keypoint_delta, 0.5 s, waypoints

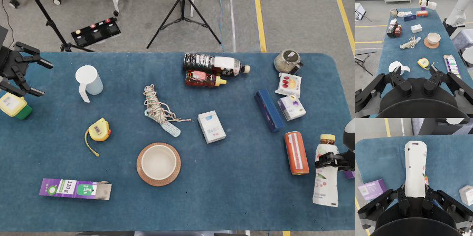R 476 734 127, -20 98 -2, -97 -19 14, 51. L -379 596 352, 64 77 -5, -6 -1 -100, 84. Camera 844, 1 93 36, 100 -1 0

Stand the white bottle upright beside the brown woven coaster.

R418474499378459589464462544 L500500500500500496500500505
